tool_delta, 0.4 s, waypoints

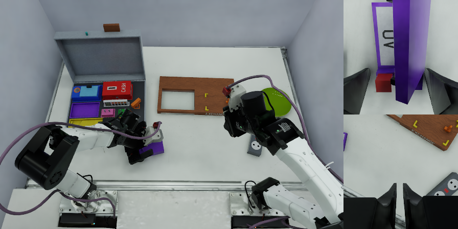R 192 762 389, -34 72 61, 88 2 48, 9. L -127 958 375, 48 87 13, 26 1 -97, 86. Camera 976, 0 87 49, 100 0 0

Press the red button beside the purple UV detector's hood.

R508447528524515484491 L502503494499500500502
